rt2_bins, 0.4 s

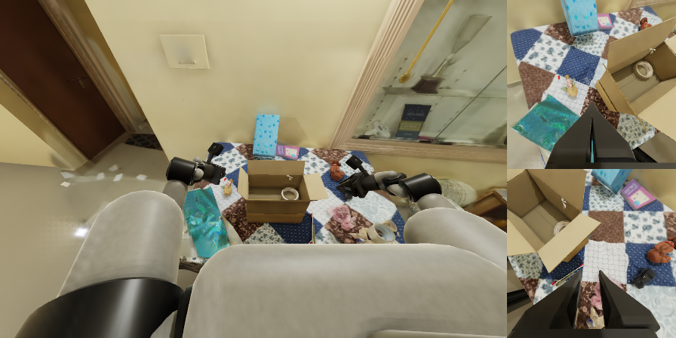R 461 -300 235, 45 47 -75, 68 -73 -5, 29. L 497 183 266, 54 -42 -73, -50 -86 12, 0. Base. Camera 63 60 746, 70 0 -72, 0 -100 0

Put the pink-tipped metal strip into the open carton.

0 90 111 62 122 145 39 153 128 128 128 128 128 128 255 128 128 128
